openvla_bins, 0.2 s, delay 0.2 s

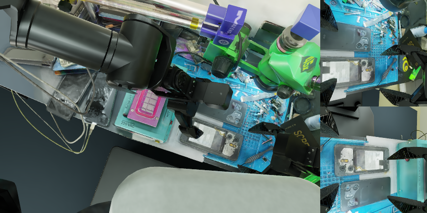R 219 111 798, -56 -5 82, 35 -92 18, 92. L 131 28 798, 52 35 78, -34 92 -19, 92. Camera 838, 0 -20 -98

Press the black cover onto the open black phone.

128 128 128 128 128 128 255 129 128 130 128 128 130 255
